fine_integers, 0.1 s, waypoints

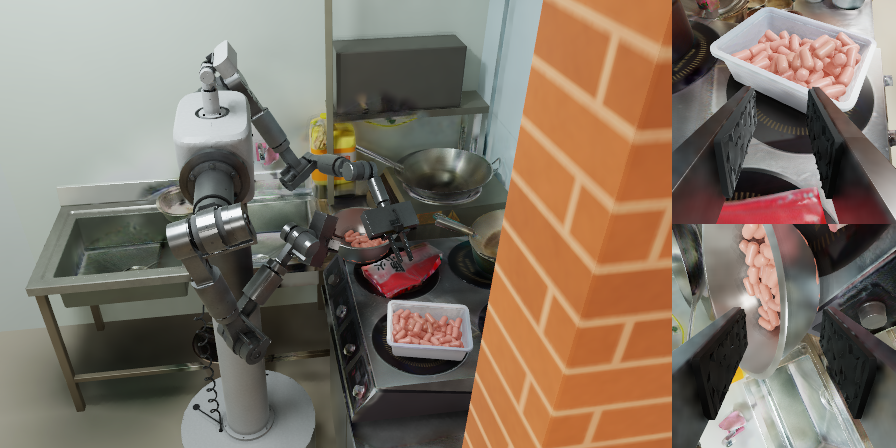R 342 53 142, 51 60 -62, -40 -47 -79, 41. L 536 -85 168, 22 -81 -55, -96 -27 1, 28. Camera 116 -1552 1328, 11 82 -56, 99 -14 0
34206,5279,14162,-21239,7755,-3777,4070,53630,-8465,16803,18669,-14130,10008,2787

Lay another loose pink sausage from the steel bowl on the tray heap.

done
